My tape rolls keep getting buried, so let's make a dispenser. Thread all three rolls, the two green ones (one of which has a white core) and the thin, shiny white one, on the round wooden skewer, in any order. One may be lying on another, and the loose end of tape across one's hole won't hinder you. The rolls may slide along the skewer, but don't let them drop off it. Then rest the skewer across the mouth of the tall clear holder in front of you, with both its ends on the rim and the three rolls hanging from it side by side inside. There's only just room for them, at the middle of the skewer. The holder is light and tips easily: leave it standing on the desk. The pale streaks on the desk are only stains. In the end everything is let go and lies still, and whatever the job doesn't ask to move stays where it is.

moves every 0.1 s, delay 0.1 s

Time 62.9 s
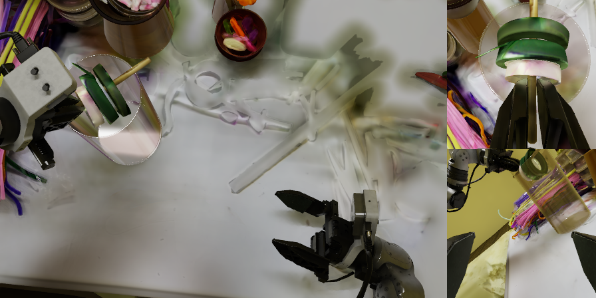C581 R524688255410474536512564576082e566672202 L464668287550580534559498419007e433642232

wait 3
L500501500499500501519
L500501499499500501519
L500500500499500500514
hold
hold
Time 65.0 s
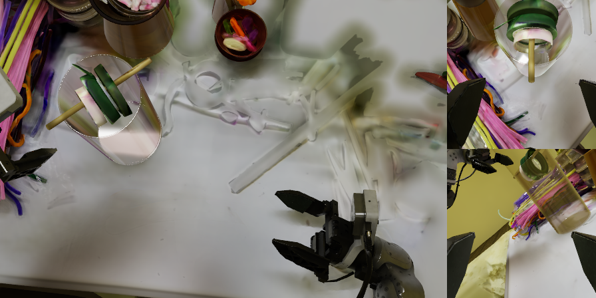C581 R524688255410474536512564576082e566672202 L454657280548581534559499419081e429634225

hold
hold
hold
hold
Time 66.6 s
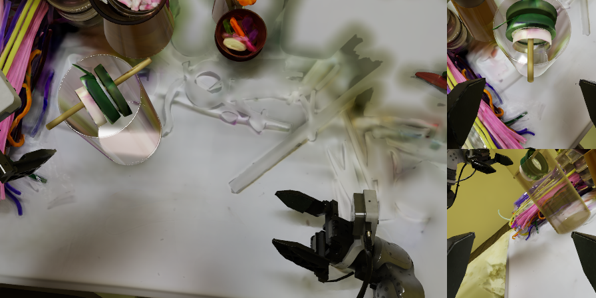C581 R524688255410474536512564576082e566672202 L454657279549580534559499419081e429634224

done
